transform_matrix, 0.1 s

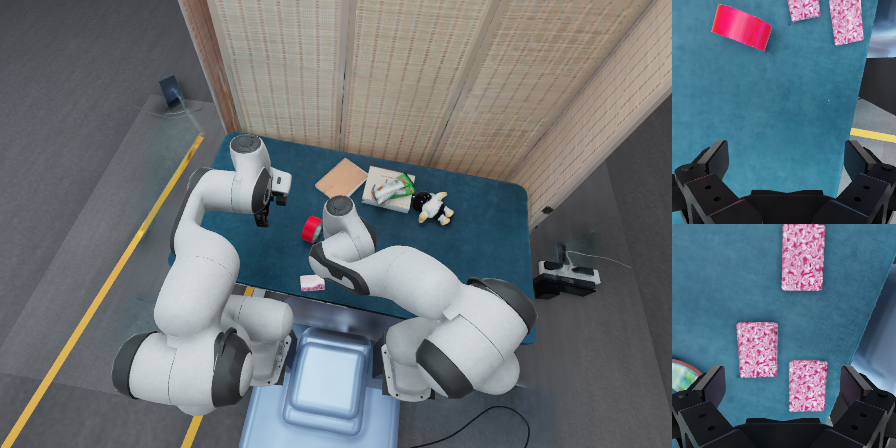R 271 25 179, 1 -1 -100, -98 -19 -1, 83. L 334 253 314, 1 1 -100, -100 0 -1, 85. Camera -169 12 1244, 46 2 -89, 9 -100 2
right matrix: 0.187 -0.982 0.012 0.271 -0.982 -0.187 -0.006 0.025 0.008 -0.010 -1.000 0.179; gripper: 0.083
left matrix: 0.000 -1.000 0.014 0.334 -1.000 0.000 0.008 0.253 -0.008 -0.014 -1.000 0.314; gripper: 0.085

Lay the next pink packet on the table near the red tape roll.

right matrix: 0.189 -0.982 0.004 0.262 -0.982 -0.189 -0.003 0.017 0.003 -0.003 -1.000 0.198
